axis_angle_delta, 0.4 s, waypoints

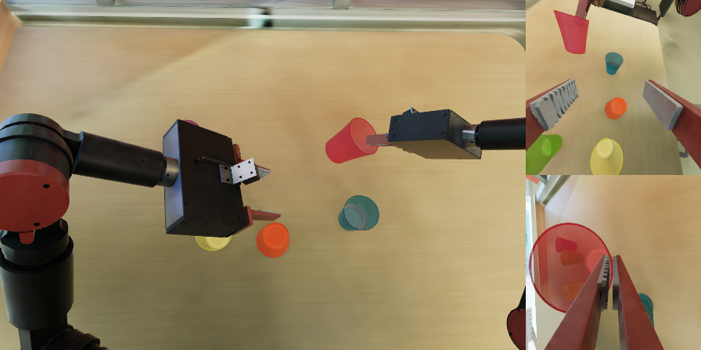R 547 -187 179, 34 54 -77, 2 -82 -57, 3. L 422 35 246, 2 -75 -66, -97 -16 16, 70. Camera 297 60 682, 34 -5 -94, -2 -100 4

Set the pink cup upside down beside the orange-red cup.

right position: -0.7 6.7 5.5; rotation: 1.00 0.00 0.04 23.4; gripper: 0.0
left position: 3.8 2.5 6.2; rotation: -0.96 0.19 0.22 24.5
